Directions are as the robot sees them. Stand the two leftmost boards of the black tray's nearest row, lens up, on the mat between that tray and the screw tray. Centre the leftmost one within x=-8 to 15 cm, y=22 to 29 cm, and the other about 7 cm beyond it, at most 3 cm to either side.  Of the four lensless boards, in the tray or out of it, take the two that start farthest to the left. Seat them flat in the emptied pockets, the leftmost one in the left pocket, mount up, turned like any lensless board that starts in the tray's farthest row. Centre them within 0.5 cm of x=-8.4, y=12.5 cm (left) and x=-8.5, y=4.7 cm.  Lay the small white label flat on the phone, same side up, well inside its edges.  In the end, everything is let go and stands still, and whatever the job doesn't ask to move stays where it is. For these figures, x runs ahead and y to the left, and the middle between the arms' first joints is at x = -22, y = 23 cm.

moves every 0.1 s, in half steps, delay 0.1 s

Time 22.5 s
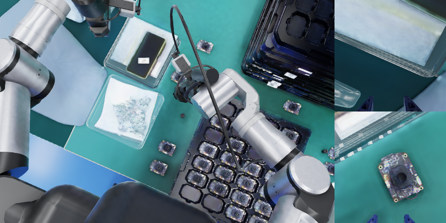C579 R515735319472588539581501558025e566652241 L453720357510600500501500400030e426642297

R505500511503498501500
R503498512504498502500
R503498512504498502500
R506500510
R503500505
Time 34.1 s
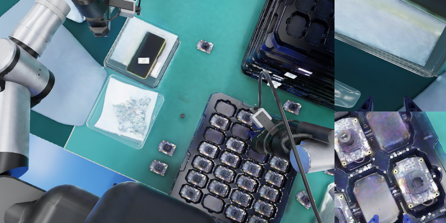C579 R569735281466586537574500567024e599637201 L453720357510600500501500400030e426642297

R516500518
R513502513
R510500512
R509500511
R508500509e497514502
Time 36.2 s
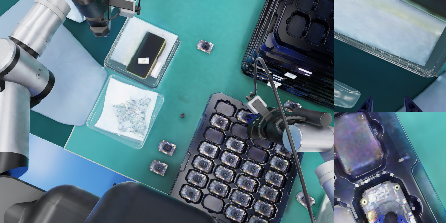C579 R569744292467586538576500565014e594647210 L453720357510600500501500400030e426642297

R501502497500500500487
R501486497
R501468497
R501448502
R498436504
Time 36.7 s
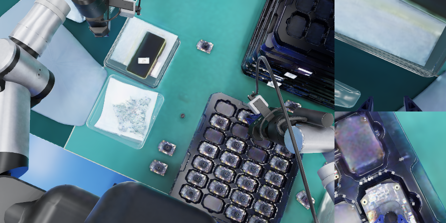C579 R569739291467586538576501565014e595644209 L453720357510600500501500400030e426642297

R498458504
R498486504
hold
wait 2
R490500478
R481500455
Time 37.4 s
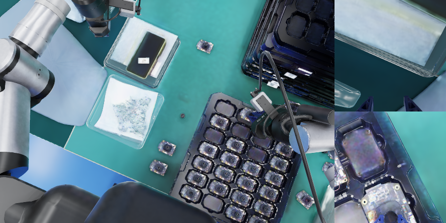C579 R569733290467586539576500565014e597640206 L453720357510600500501500400030e426642297

R474502441
R470500438500496500490
R469500437
R467500438
R468500439
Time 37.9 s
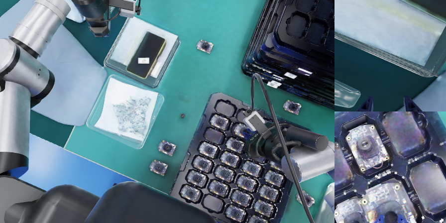C579 R562733275467586538575500566014e600635197 L453720357510600500501500400030e426642297

R470500438
R469500437e504494457
R469500437e504496457
R467500438
R468500439501498502490
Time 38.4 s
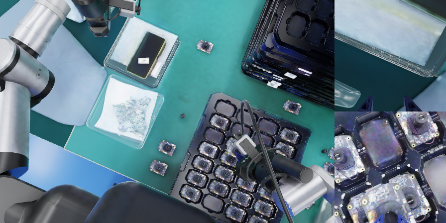C579 R555734259467586538575499566014e601632187 L453720357510600500501500400030e426642297

R467498438
R469500437498498501490
R467500438
R470498438
R470498438
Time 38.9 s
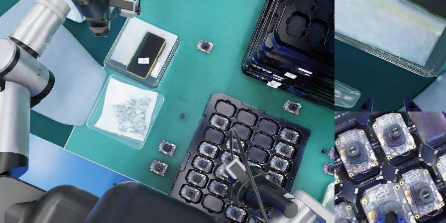C579 R548734244467586538574499567014e601630178 L453720357510600500501500400030e426642297

R468498439
R467498438499498503490
R470498438
R481500462
R482500469
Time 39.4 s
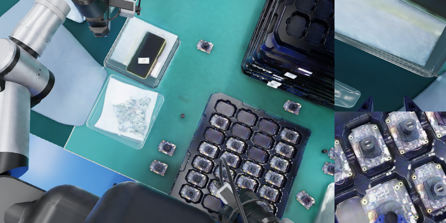C579 R542734230466586537574500567014e600628170 L453720357510600500501500400030e426642297

R483502466
R482502461
R489500476
R492510488
R496516493
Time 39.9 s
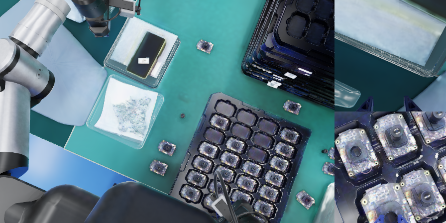C579 R539735224466586537574500568014e599628167 L453720357510600500501500400030e426642297

R497518492
R497516492
R497512495
R497512495
R497512495
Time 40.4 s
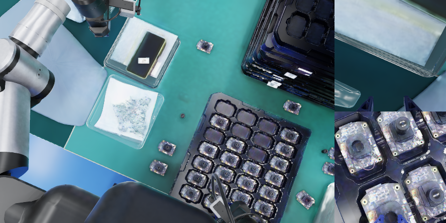C579 R539738222466586537574500568014e599631166 L453720357510600500501500400030e426642297

R497512495
R498508497
R499504498
hold
hold
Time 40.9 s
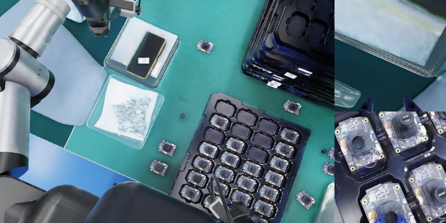C579 R538740222466586537574500568014e598633166 L453720357510600500501500400030e426642297

hold
R497504499500498500490
R498508501
R501510502
R501510502
R500512500
R500512500
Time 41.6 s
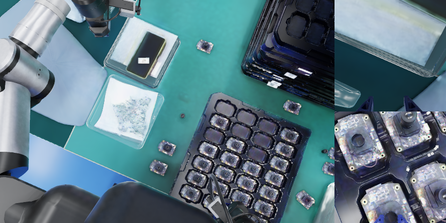C579 R538743222465586537573500568014e598635166 L453720357510600500501500400030e426642297

R500512500
R500506500
hold
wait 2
R500500500500498500514
R500500500500498500510
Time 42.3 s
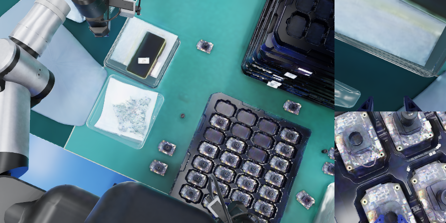C579 R538744222465586537573500569016e598636166 L453720357510600500501500400030e426642297

R501500502500500500507
hold
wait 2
R500480500
R500460500
R504436500
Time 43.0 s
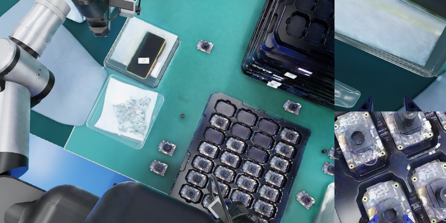C579 R538742221465586536573500568024e598633166 L453720357510600500501500400030e426642297

R510424496
R521426492
R533432488502498503500
R523464492
R507490500
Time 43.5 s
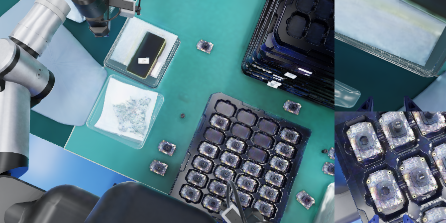C579 R545725219464586537573501569024e598611166 L453720357510600500501500400030e426642297

R494498502
R496498500
R496498500
R496498500
hold
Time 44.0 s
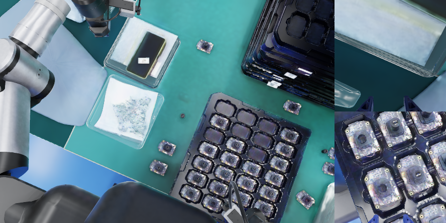C579 R544724219464586537572501569024e598610166 L453720357510600500501500400030e426642297

hold
hold
hold
hold
hold
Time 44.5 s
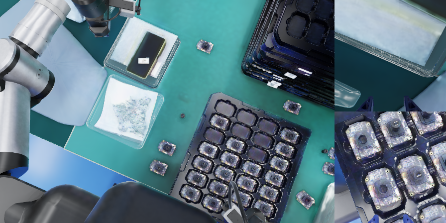C579 R544724219464586537572501569024e598610166 L453720357510600500501500400030e426642297

hold
hold
hold
hold
hold
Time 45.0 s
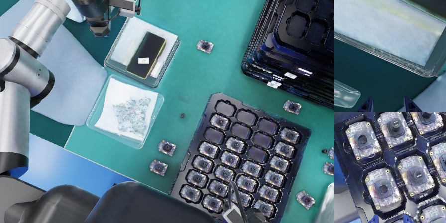C579 R544724219464586537572501569024e598610166 L453720357510600500501500400030e426642297

done
